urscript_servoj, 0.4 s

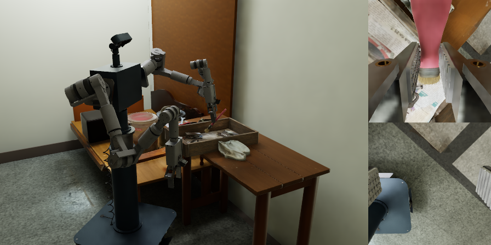R joints -61 80 120 -107 18 140 -3, 456 -418 97, 1 0 -100, 0 -100 0, 81. L joints 15 80 -52 -97 -64 112 -82, 472 164 195, 22 -13 -97, -2 -99 13, 17. Camera 929 -1619 846, -32 88 -34, 94 34 0
servoj([-1.0670, 1.4004, 2.0919, -1.8608, 0.3208, 2.4363, -0.0535]) # right
rq_move(0) # right
servoj([0.2565, 1.3988, -0.9086, -1.6985, -1.1109, 1.9541, -1.4368]) # left
rq_move(200) # left

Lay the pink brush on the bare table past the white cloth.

servoj([0.2447, 1.4007, -0.8424, -1.6701, -1.0410, 1.8939, -1.3901]) # left
rq_move(214) # left
